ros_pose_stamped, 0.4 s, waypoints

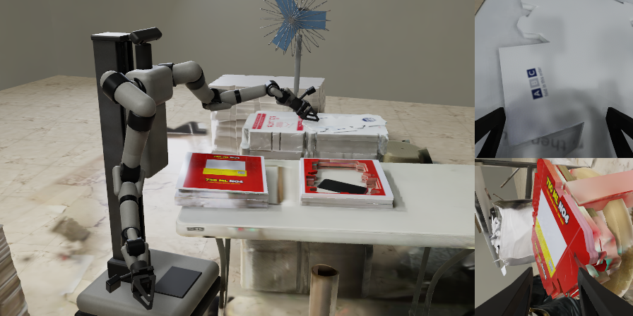R 276 -559 -189, 63 -68 -38, -27 26 -93, 40. L 522 607 100, 80 25 -55, 32 -95 4, 90. Camera 947 -1660 726, -32 88 -34, 94 34 0
right_pose: {position: {x: 0.2763, y: -0.5594, z: -0.1894}, orientation: {x: -0.310, y: 0.769, z: -0.522, w: 0.199}}
right_gripper: {position: 0.0399}
left_pose: {position: {x: 0.5223, y: 0.6071, z: 0.0996}, orientation: {x: -0.867, y: -0.150, z: -0.471, w: 0.060}}
left_gripper: {position: 0.0900}

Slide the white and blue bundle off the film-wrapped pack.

right_pose: {position: {x: 0.2765, y: -0.5594, z: -0.1892}, orientation: {x: -0.310, y: 0.769, z: -0.522, w: 0.199}}
right_gripper: {position: 0.0397}
left_pose: {position: {x: 0.5396, y: 0.5586, z: 0.0942}, orientation: {x: -0.871, y: -0.134, z: -0.470, w: 0.043}}
left_gripper: {position: 0.0897}
